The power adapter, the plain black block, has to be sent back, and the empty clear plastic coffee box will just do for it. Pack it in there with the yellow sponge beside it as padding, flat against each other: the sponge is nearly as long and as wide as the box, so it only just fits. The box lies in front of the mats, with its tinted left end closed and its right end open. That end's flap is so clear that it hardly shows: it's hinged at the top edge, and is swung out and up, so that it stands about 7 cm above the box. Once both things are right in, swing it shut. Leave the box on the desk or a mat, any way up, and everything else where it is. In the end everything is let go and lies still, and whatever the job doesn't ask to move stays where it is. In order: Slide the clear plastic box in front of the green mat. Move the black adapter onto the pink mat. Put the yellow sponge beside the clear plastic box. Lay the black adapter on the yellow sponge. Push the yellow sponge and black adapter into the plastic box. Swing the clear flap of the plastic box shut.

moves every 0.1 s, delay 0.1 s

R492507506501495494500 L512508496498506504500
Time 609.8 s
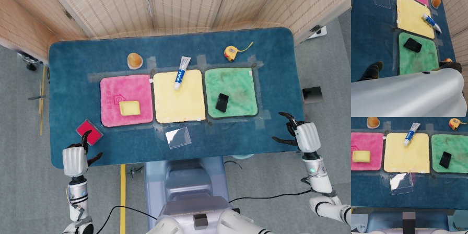C583 R606667259430562536499449586102e638602186 L416668240544572554482447583101e401602159

R484513513502491488500 L524515492496512507500
R479515515502489486495 L530519491495515508500
R479515515502488486495 L530519491495515509500
R480516515502488486500 L530519491495515508500
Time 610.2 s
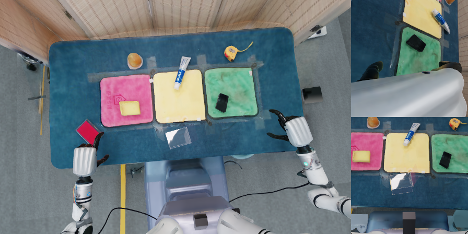C583 R600672264438572530480448583101e637603191 L425674237544579543502451587101e401603160

R480516515502489486500 L530519491495515508500
R480516515502489486495 L529519491495515509500
R479516515502488486495 L530519491495514508500
R479516515502488486500 L530519491495514508500
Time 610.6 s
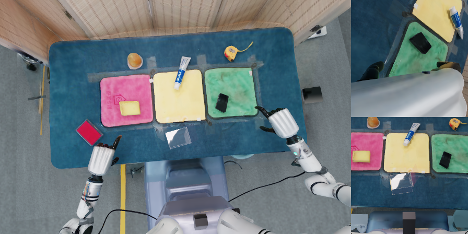C583 R592679270450583524456452576096e634604199 L437682233540587528526459587101e401603165

R480516515502489486500 L530518490495515508500
R480516515501489486500 L530518490495515508500
R480516514501489485500 L530519490495515508500
R480516515502489485494 L530519490494515508500
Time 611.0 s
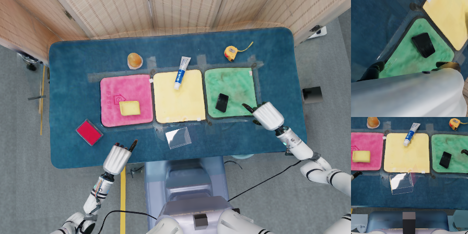C583 R584686277466592519435462566095e629604208 L449689230533593514549470582101e402603171

R479517515502488486494 L530518491494515508500
R480516515502488486500 L530519492495514508500
R480515514502489486500 L530521492495514508500
R488509508501493491500 L519513494496508504500
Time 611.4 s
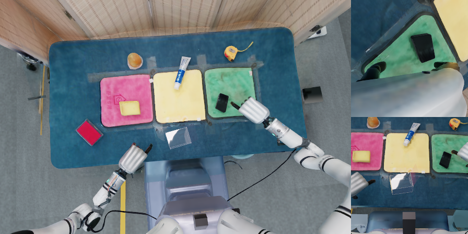C583 R576692283482597518419475553088e623603216 L461697226523597501568483571101e403604178

R489509507501494493500 L517514498497507504500
R489512510501493490500 L521521500497510506500
R486510509501493491500 L523520500497509505500
R487510510502492490494 L511510501499504502500
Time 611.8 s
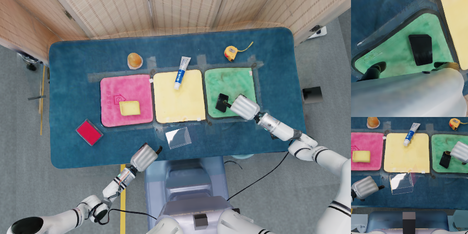C583 R571696287493598519412485544088e618603221 L469705225515599494578492562101e406606184

R487512510502492490494 L503502500
R487510509501493491500
R493506505500496495500
R495504504501497496500
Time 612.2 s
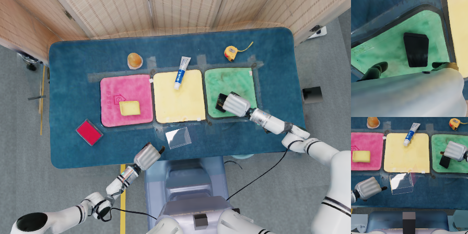C583 R566700290503598520407496536083e613604226 L471706225514599493579493561101e407608186

R494505504501496495500
R493505504501496495500
R495505504501497495500
R495505504500497496500
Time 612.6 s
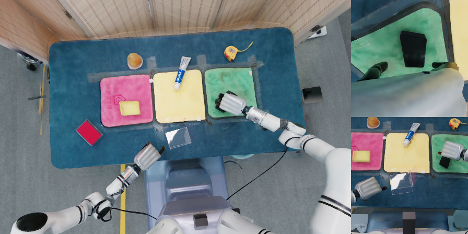C583 R564702292509597522405501531083e610604228 L471706225514599493579493560101e407608186

R495504504500497496500
R495504504501497496500
R497503502501498498500
R499502501
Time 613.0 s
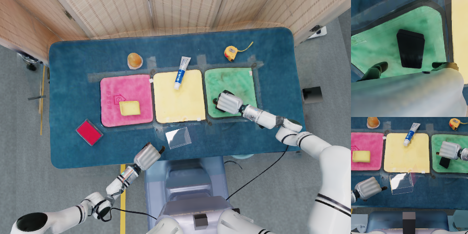C583 R562703294512597523404506528082e607604229 L471706225514599493579493560101e407608186

hold
hold
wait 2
R500511499 L512499503
R500522500 L524497505500501500500
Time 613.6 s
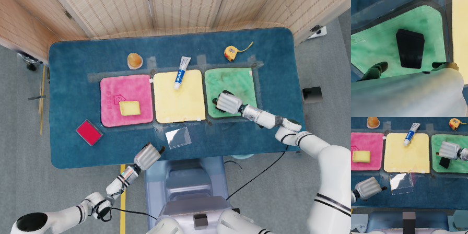C583 R562705294512596524404506527082e606607229 L472706226513599494579493560101e407609187

R501526498 L532497502499502499500
R501524498 L531499497499502500500
R500518499 L532500495499503499500
R500514498 L533500496499503499500
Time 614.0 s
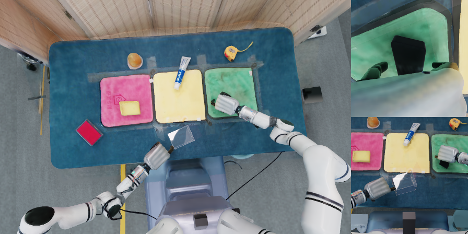C583 R562713294513596524404506527082e604614229 L483705226513599493581493558101e409613189

R500507499499500500460 L531500498
R501503499499500500460 L532499498499502498500
R501500501500500499482 L530499500499502498500
R500500501500500499484 L528499502500503499500
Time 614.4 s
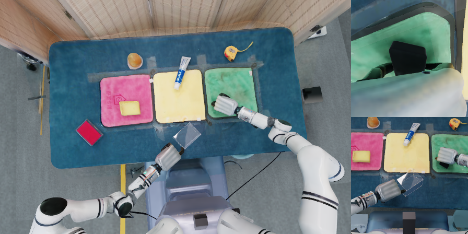C583 R562716294513597523404506527054e603617229 L497706225513599493584493554101e413618192

R500500501500500500484 L504492500499500499500
R500500500501500500484 L480486498499496499500
L466485498500495500500
L478491497
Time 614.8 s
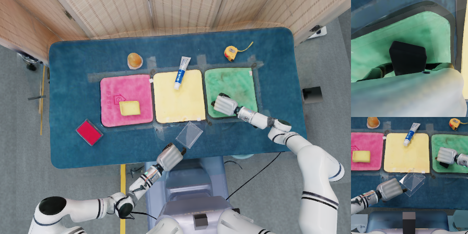C583 R562716294513596524404507527054e603617229 L493701224515598492582492557101e412615192

L477493503500496500500
L472491507498493498500
L468492509499493500500
R500493500 L472495516499492500500
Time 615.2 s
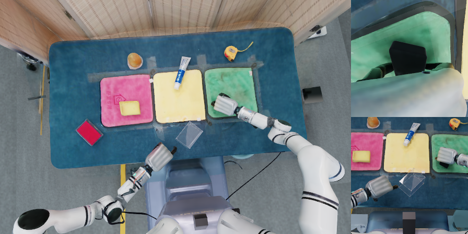C583 R562716294513596523404506527054e603616229 L484698226518598491578492563101e408608188

R500487500 L474499523499489498500
R500481503 L473501527499488498500
R497478503 L473501527498488498500
R496477500 L474501528498488498500
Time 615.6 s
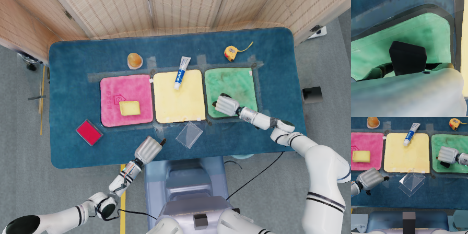C583 R563712292514596523404507527054e605612229 L473698234522597491566492574101e406604186

R496477499 L476501527499489498500
R497485502 L485501517499494499500
R497485501 L485501517499493499500
R496480498 L480501523498490498500
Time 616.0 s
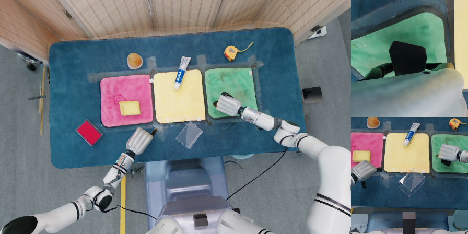C583 R562706291514596523404507527054e607604229 L465698243526596492555492583101e406603187

R495476499 L475501528498488498500
R497483501 L485500517499493499500
R498492502 L485500517499493499500
R498497502 L480502523498490498500
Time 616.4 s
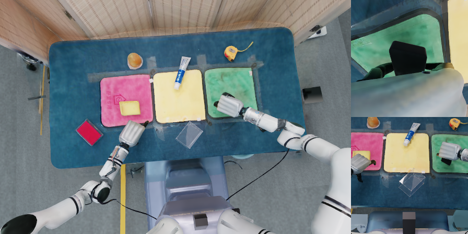C583 R562700290514596523404507527054e609599228 L457699252530595493543493590101e407602188

R497497502 L475501528499488497500
R497497503 L487501516499493498500
R498498502 L487501516499493499500
R499498501 L482501523498491498500
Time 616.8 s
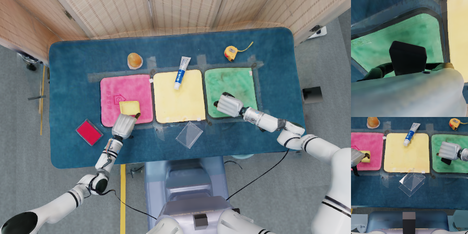C583 R561699290513596523404507527054e609598228 L448700261534594496529494595101e408602190

L476501528498489497500
L487501517499493498500
L487501516498493498500
L482502522498490497500
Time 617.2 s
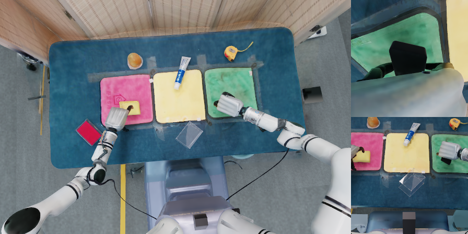C583 R561699290513596523404507527054e609598228 L440700269537593498518496598101e409602192

L478500526499489498500
L488501516498493498500
L491501514499494498500
L490501514499494498500
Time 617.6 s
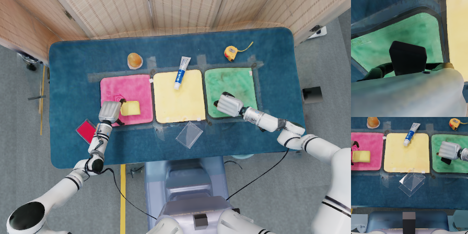C583 R561699290513596523404507527054e609598228 L433701277539592501505497600101e411603196

L491501513499495498500
L493500510499496499500
L495501508499497499500
L496501506499497499500
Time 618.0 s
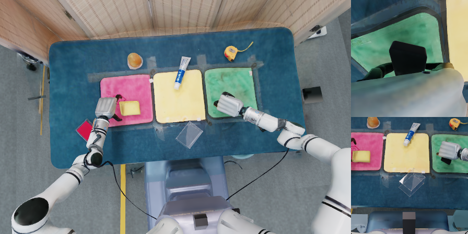C583 R561699290513596523404507527054e609598228 L429701282541591503497498600101e413603198

L497501505
L497501505499498499500
L496501505
L497501506500498499500
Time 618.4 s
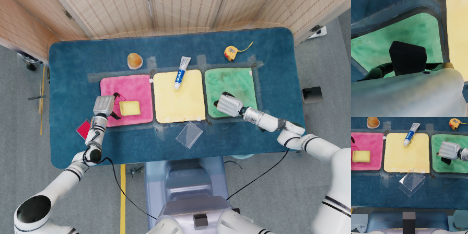C583 R561699290513596523404507527054e609598228 L426701284542591503494500600101e414603199

L499501504
L501500501
hold
hold
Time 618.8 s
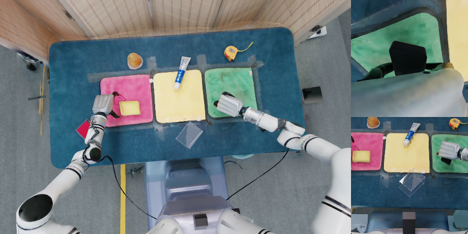C583 R561699290513596523404507527054e609597228 L426701285542591504492499600101e414604200

hold
R488480495500497500490
R476460491500494500490
R470450491500492501490
R473452490500492500490
R474458488501492499490
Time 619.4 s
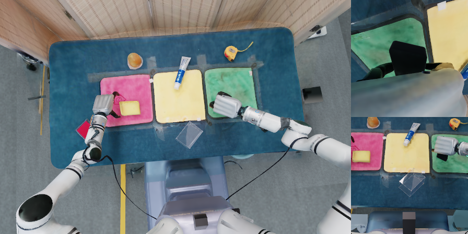C583 R550681286510597524402506517054e606583227 L426701285542591504493500600101e414604200

R472462487501492499490
R471474485500492499490
R471484485500492499490
R477491487500494499490
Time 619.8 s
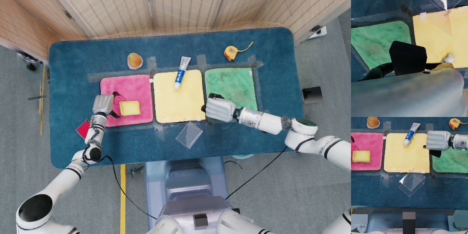C583 R539669281508597525400506507054e603573226 L426701285542591504493500600101e414604200

R476497486501494499490
R473503484500493500490
R469505481499492500490
R470506481500492500490
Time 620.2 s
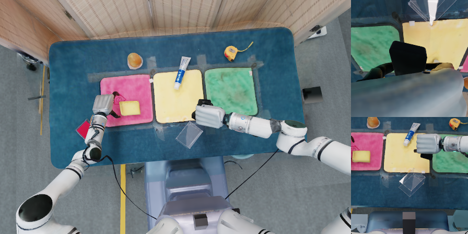C583 R526669273505596526400507496054e598572227 L426701285542591504493500600101e414604200

R470507481499493500490
R470508481499493500490
R480505488500495500490
R481506487499496500490
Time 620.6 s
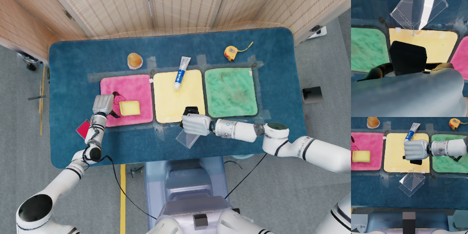C583 R516670267502596527401506487054e594574230 L426701285542591504493500600101e414604200

R476509485500494499490
R469510480500492500490
R481506488500496500490
R484509490499497500490
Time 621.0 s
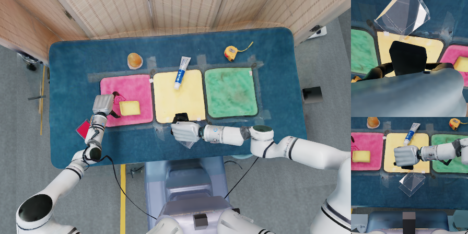C583 R506673261500596527403506478054e590578233 L426701285542591504493500600101e414604200

R478514486500495499490
R472517481500493499490
R483510488499496500490
R486512490500498500490
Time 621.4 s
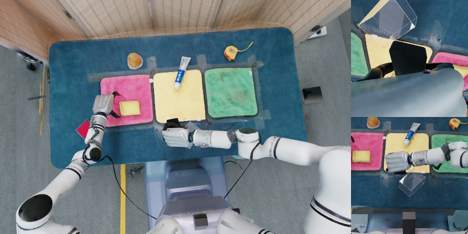C583 R497678255499596527404507472054e584584236 L426701285542591504493500600101e414604200

R480518488500497500490
R477523482498497500490
R486515490
R486515489498498500490
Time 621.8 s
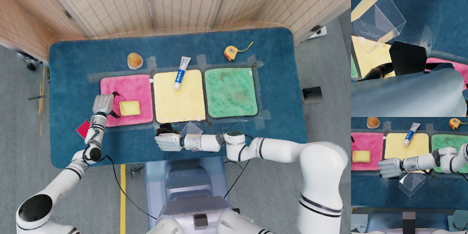C583 R490684250498596527406507467054e580591237 L426701285542591504492500600101e414604200

R483522488499497500490
R479526483500495500490
R486517488
R486516490500497499490
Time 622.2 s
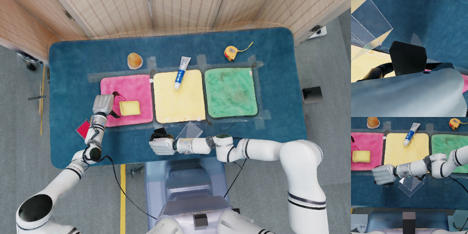C583 R483692245496596526407506463054e574600238 L426701285542591504492500600101e414604200

R481521487500497499490
R478525482500495500490
R486517488
R486517490500497500490
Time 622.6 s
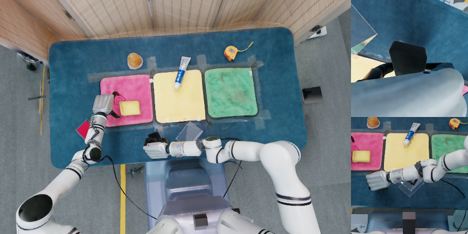C583 R475700240495597526409506459054e566607237 L426701285542591504492500600101e414604200

R482522487500496499490
R479526482501495499490
R487516489501497500490
R495515494
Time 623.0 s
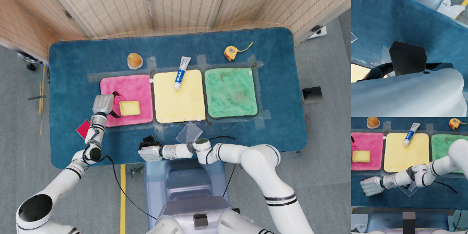C583 R468708235494596526411507455054e557613234 L426701285542591504492500600101e414604200

R496520497500499500490
R499523495
R500521497
R501512499500500500528
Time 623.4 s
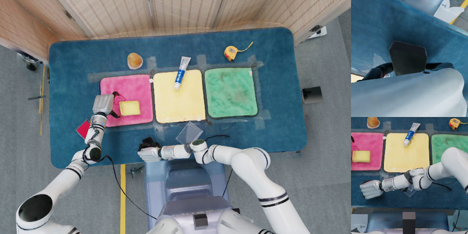C583 R466715234493596526411506454054e554618231 L426701285542591504492500600101e414604200

R502505499500499499528
R501502500500500499515
R502503501501500499505
R503503500
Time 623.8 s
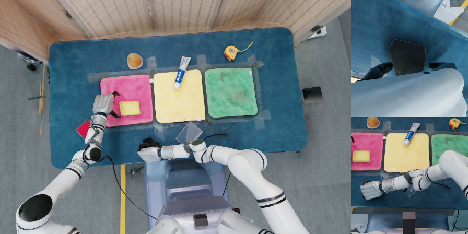C583 R466716234493596526412506454069e553620230 L426701285542591504492500600101e414604200

R503503499
R502503499
R504484500500501500508
R505465501500502500508
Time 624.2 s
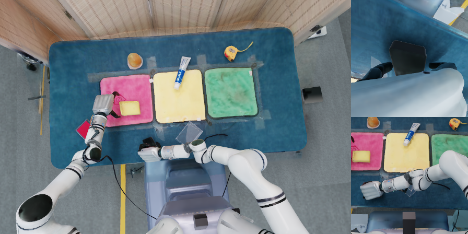C583 R466716234494596526412507454070e555620231 L426701285542591504492500600101e414604200

R512462505497510501510
R520474508495514501508
R519487502493513500505
R519484502493515501508
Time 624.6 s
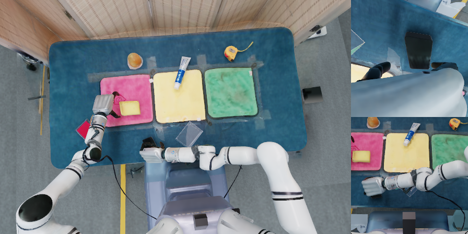C583 R472703236495596526407505463078e569617235 L426701285542591504492500600101e414604200

R525480501493519501508e483446511
R535481512495523500509e489452508
R536485515495523500507
R531487508496519501507
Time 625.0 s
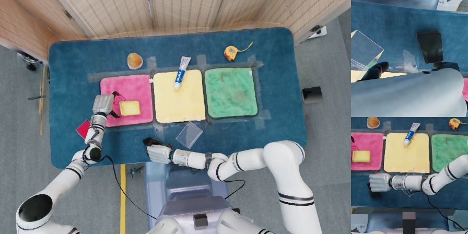C583 R482696237498598518401500487085e569605238 L426701285542591504492500600101e414604200

R530489506496518501506
R531492507495519501508
R531493507495519501506
R530495507496519501506
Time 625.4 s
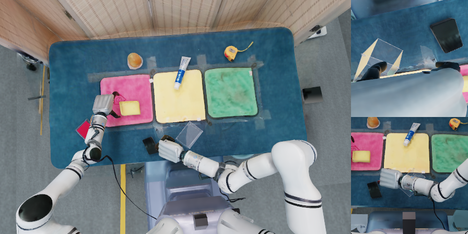C583 R494692239500599511401499514091e573601238 L426701285542591504492500600101e414604200

R527498506496517501506
R516500503497511501505
R512502502497510501500
R512503502497511501500
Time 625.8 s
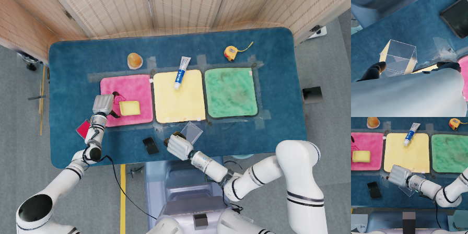C583 R503691241501600506406499534094e577603238 L426701285542591504492500600101e414604200

R513504502497511501500
R507502501498507501500
R505503501499505500500
R505503501499506501500
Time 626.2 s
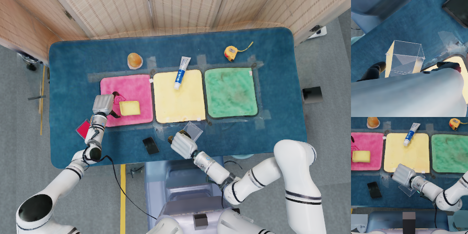C583 R508692242501600503411499546094e577607237 L426701285542591504492500600101e414604200

R506504500498506501500
R506504500498506500500
R506503501498506500500
R505503501498506501500
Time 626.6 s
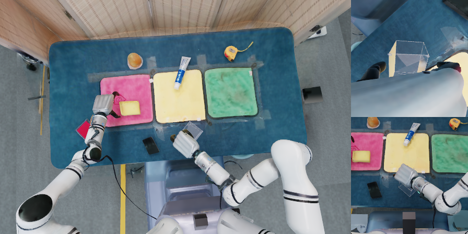C583 R510694242501600501415500553094e577610237 L426701285542591504492500600101e414604200

R503502500499504501500
hold
hold
hold
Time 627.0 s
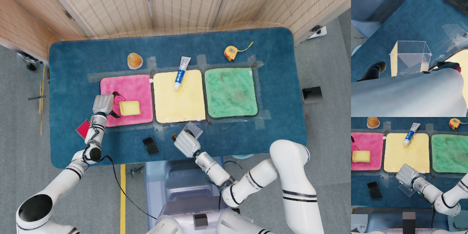C583 R511694242500600500418500557094e577612237 L426701285542591504492500600101e414605200

hold
R500513500 L504512500
R500526500 L508523501
R502527499 L511528499
R501520499 L509527500
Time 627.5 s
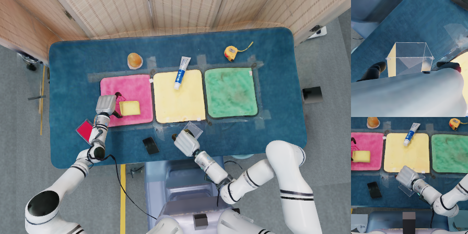C583 R511701243499600500418500557094e577616236 L428707285542591504492499600101e416609200

R500510500 L505521500
R500503499 L504516499
R500500500500500500462 L501508500500500500460
R500500500500500500462 L501503500500500500460
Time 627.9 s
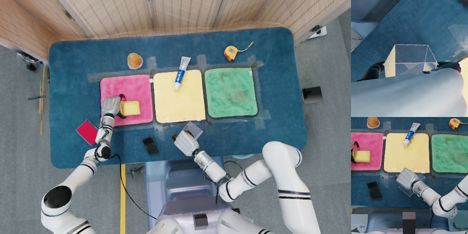C583 R511704242500600500418500557088e577619235 L429714285542591504492500600089e418616201

R500500500500500500485 L500500501500500500469
R500500500500500500485 L501500500500500500483
R500500500500500500485 L501500500500500500486
L501500500500500500486
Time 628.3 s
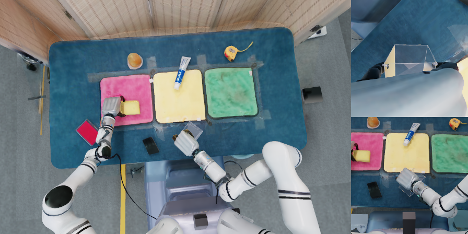C583 R511704242500600500418500557081e577619235 L429715285542591503492500600062e418617201

L500500501500500500486
R501492499500492500490 L501488500
R502484498500485500490 L502476500
R504487499501482499490 L508477501501504500490
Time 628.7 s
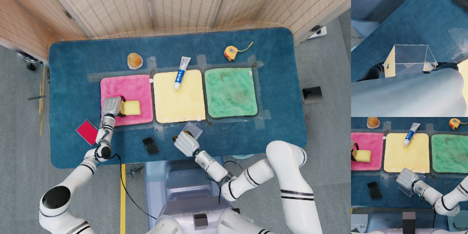C583 R511701242499600499412500548081e581614236 L430710285542590503493500600062e417614201

R503494497501480499490 L515484499500509500490
R504498497501480499490 L527494496499514500490
R506500499501480499490 L530498497500516501490
R506501498501480499490 L533501495500518501490
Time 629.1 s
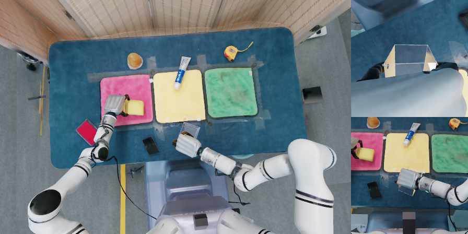C583 R512699240499600499403499525081e588604237 L438706285542591497508500600062e416610201

R507501498502480499490 L533501495500518500490
R505500499502480500490 L531502495500518501490
R505500500502480499490 L531503495500519503490
R505501501503479499490e487486504 L533503495501520503490
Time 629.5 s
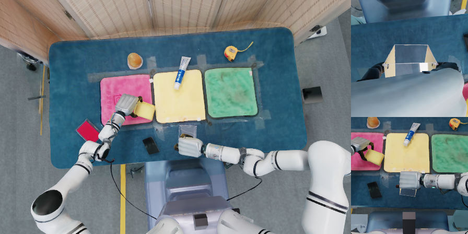C583 R513699238499600497400499498081e595600235 L453706283542589486531500595062e417612201

R503501500504478499490 L534502496502520502490
R503501498504478500490 L534502496501520502490
R502501497503479500490 L535501496501520502490
R502502497502479500490 L535501496501520502490
